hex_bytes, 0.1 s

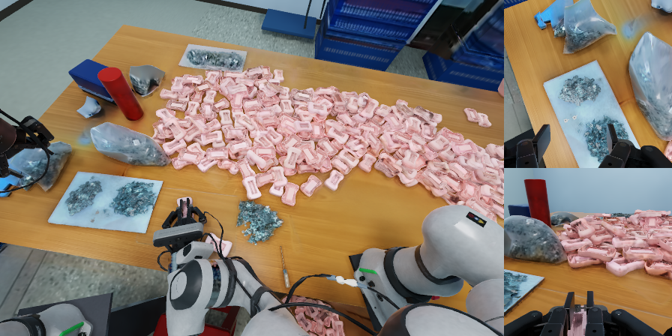R -168 661 215, -21 27 94, 98 -1 22, 18. L -456 431 225, -22 97 13, 51 0 86, 67. Camera 710, 8 88 48, 100 -9 0

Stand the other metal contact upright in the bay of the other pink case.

8008008008047FA7F8CBE800800800800800800427
